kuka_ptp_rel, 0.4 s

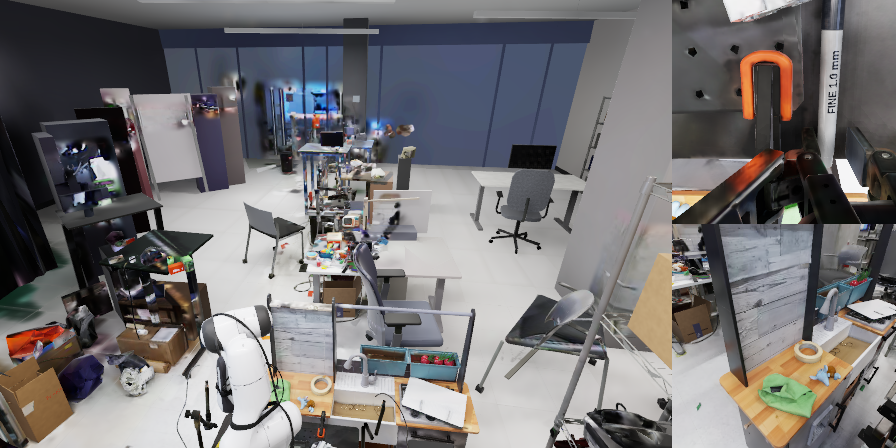R joints 44 20 -12 -157 -14 174 45, 313 185 327, 1 -10 -99, -1 99 -10, 26. Camera -661 -335 1710, 91 15 -40, 16 -99 0

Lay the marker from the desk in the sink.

PTP_REL {A1 -1.53, A2 -0.22, A3 1.08, A4 -0.12, A5 -0.11, A6 0.48, A7 0.17}
GRIP(21.3)
